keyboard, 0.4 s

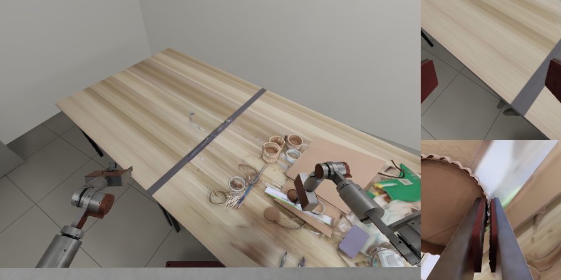R 435 986 411, 0 100 -1, 0 -1 -100, 3. L -421 801 492, -1 66 75, 100 -1 2, 84. Base. Camera 1042, 0 77 64, 100 1 0

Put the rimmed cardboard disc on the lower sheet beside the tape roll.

R> d7 r3 w10 i1 e2 x3
